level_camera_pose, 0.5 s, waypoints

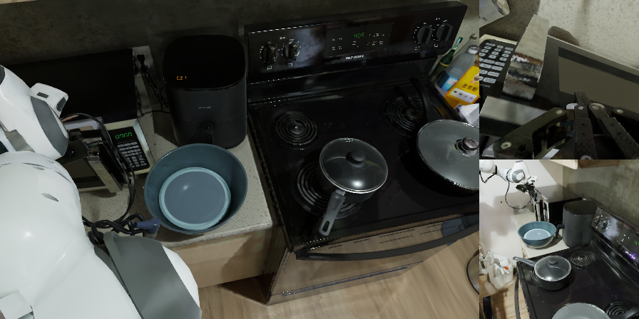R -446 635 466, -14 95 28, -88 1 -47, 0. Camera 887, 0 82 58, 100 0 0
R389659366486595528412501453000

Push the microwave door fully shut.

R388659374488595528408500460000
